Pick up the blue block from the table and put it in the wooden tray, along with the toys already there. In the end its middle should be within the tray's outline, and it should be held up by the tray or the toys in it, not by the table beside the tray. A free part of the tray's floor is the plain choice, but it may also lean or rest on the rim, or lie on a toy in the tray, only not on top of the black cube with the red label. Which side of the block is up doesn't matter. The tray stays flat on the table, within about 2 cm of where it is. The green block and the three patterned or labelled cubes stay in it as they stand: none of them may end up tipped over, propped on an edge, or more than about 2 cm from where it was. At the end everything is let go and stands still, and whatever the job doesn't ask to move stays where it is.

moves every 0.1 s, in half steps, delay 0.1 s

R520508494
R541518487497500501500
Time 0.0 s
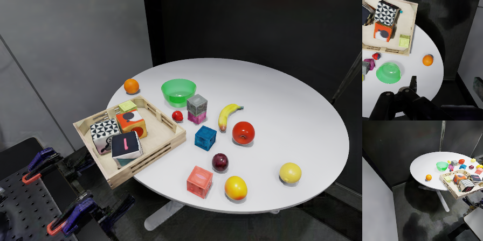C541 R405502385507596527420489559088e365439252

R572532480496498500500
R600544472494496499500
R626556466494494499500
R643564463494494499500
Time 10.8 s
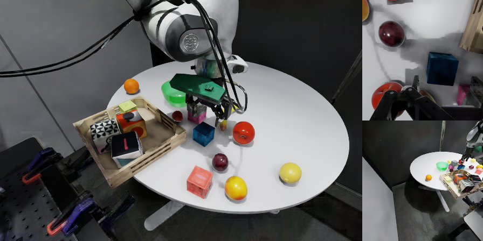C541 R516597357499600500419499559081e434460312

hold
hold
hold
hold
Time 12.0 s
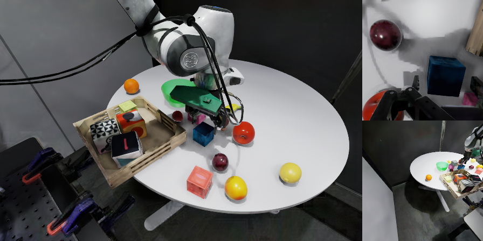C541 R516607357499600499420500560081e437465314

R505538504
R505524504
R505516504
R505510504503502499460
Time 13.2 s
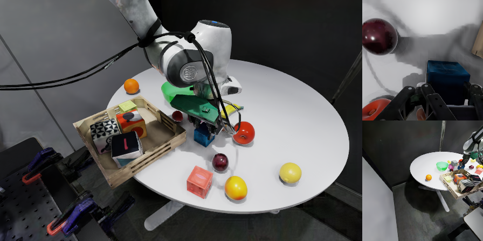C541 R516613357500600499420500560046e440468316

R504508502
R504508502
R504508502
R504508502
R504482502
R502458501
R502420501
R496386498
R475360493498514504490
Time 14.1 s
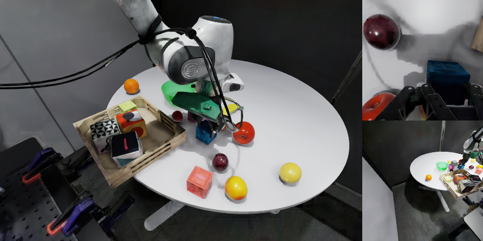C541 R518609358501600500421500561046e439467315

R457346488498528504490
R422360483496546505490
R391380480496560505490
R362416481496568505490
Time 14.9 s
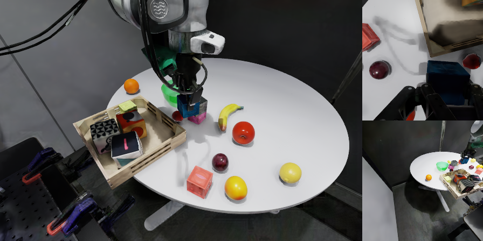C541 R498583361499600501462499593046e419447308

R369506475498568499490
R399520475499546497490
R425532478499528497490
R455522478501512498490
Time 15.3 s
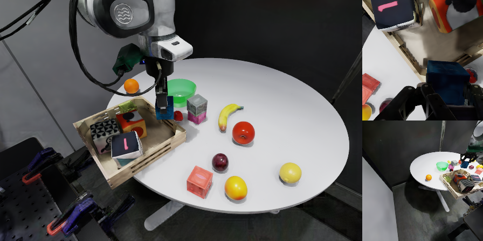C541 R482585361499600500491500600046e412443305

R475510482501506498490
R486498487
R491494491
R491492491
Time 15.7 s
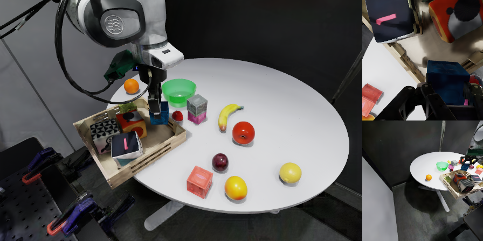C541 R478589359500600500495500600046e411443306

R491492491
R491492491
R489492495
R492492499
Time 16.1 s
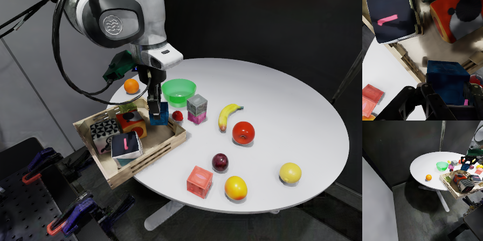C541 R477589358500600500496500600046e411443305

R494494499
hold
hold
hold
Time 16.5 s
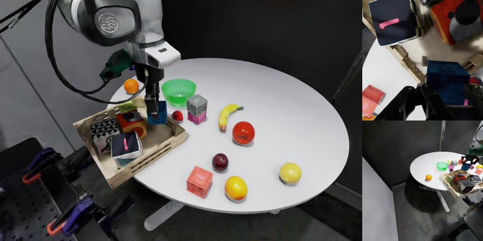C541 R476588358500600500496500600046e410442304

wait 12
R507522505
R509540509
R510562511
R510578513
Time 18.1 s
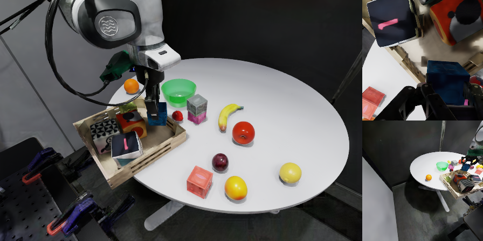C541 R476590358500600501498499600046e411443306

R510586511
R511588509
R510580507
R511572505
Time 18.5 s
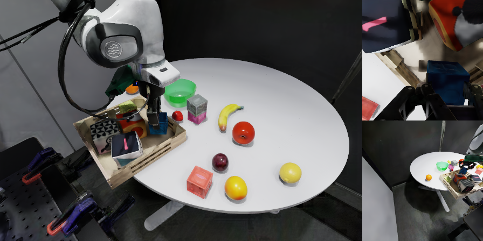C541 R476601358500600500498500600046e415448313

R511556505
R510544507
R508530508
R506522507
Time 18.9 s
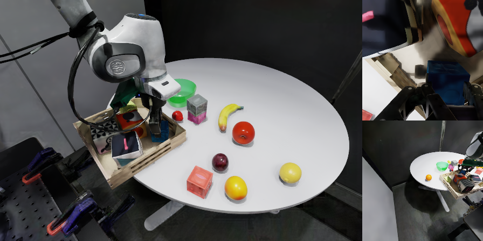C541 R476609358500600499498501600046e419453317

R506516507
R504510506
R506508507501498503524
R504506506501498503524
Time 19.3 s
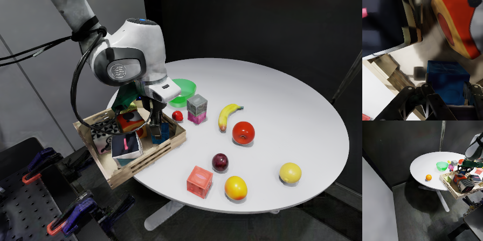C541 R476611358501600499498501600046e420454318

R504504506501498503524
R503504503501498503517
R503504503501498503508
R501504503
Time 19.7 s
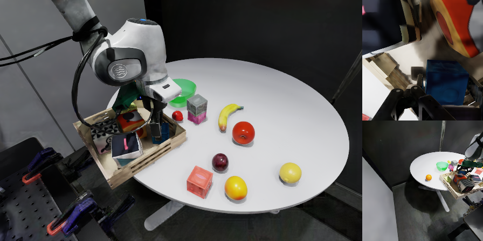C541 R477611359501600500498500600070e420455319

R502504501
hold
hold
hold
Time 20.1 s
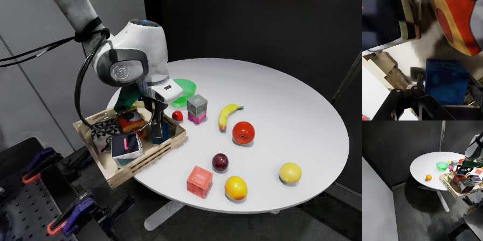C541 R477612359500600500497500600070e421455318

R496498500
R496498500
R493476497
R492454492
R490416489
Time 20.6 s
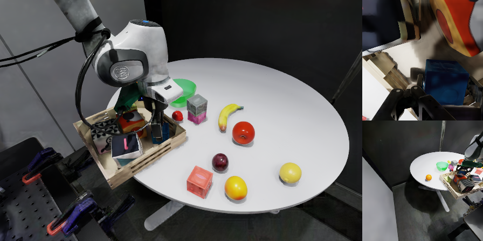C541 R477612359499600500497500600070e421455318

R487382485
R484352482
R478334480
R477344479499502497518
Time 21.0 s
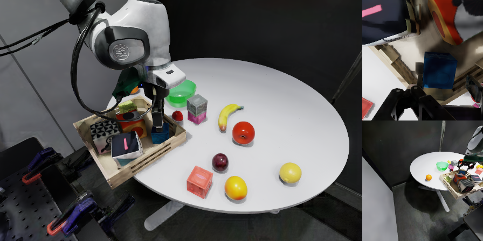C541 R478599360499600500495500600070e416448312

R475358478499504497518
R475406478499504497515
R477448479497504497505
R480480480497504497500
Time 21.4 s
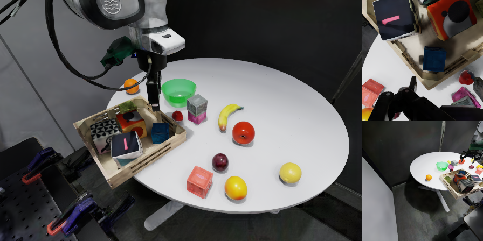C541 R478579359499600501495498600088e408440301

R484496482496506498500
R487500485496506498500
R490498487497506497500
R491494490
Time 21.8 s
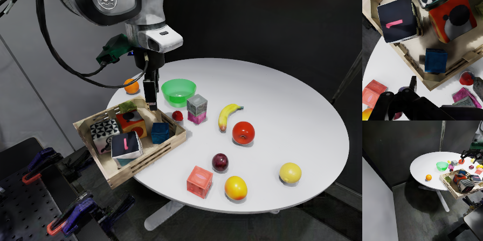C541 R476579358498600501495499600088e407439299

R493492495
R496492498
R500494500
hold
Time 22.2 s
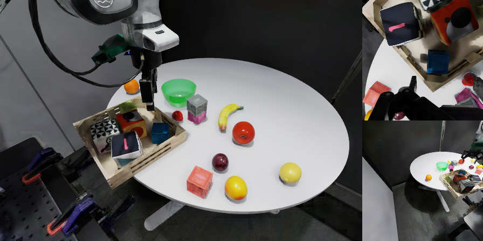C541 R475578357499600500497500600088e406439298

R504502502
R504504502
R504504502
R504504502
R504504502
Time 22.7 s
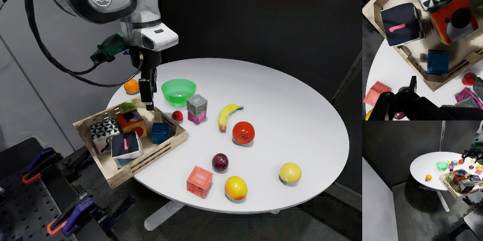C541 R475578357499600500497500600088e405438297

R504504502
R504504502
R502504501
R502504501
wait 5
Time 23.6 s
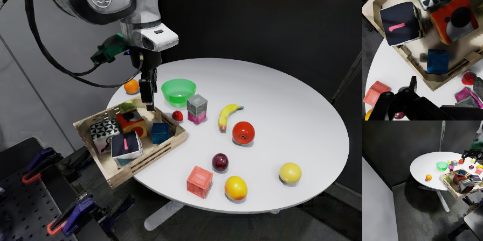C541 R475578357500600500497500600088e405438297

hold
hold
hold
hold
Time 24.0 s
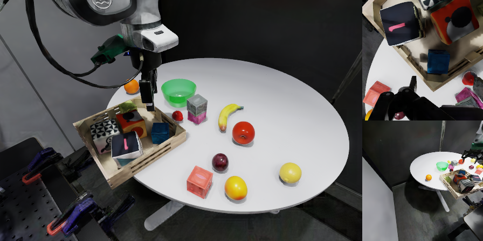C541 R475578357500600500497500600088e406438298

hold
hold
hold
hold
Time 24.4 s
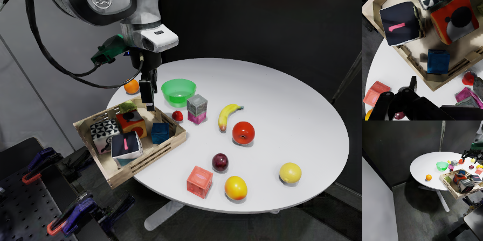C541 R475578357500600500497500600088e406438298

hold
hold
hold
hold
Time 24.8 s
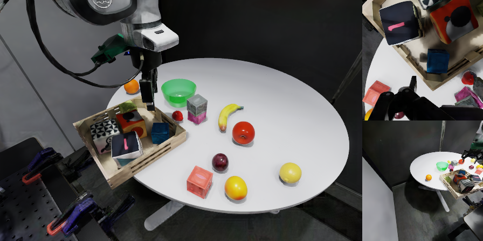C541 R475578357500600500497500600088e406438298

done
